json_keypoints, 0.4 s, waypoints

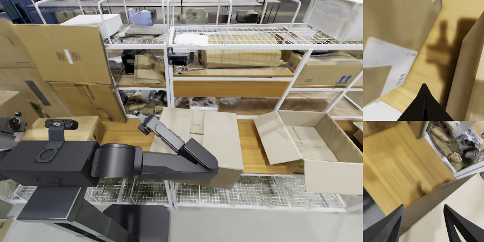R 346 -215 356, 60 33 -73, 72 -61 31, 57. L 459 754 169, 32 39 -86, 28 -91 -31, 0. Camera -268 -427 1014, 70 2 -71, 2 -100 -1
{"right": {"points": [274.4, -254.7, 443.8, 318.4, -191.1, 344.4, 374.0, -238.2, 368.5]}, "left": {"points": [419.8, 706.8, 272.5, 461.5, 744.9, 166.1, 455.8, 763.0, 172.3]}}

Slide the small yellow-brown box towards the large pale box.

{"right": {"points": [272.1, -248.2, 448.5, 317.5, -183.1, 350.7, 373.2, -229.0, 376.0]}, "left": {"points": [419.4, 703.8, 264.1, 459.2, 741.6, 156.9, 453.8, 759.8, 163.2]}}
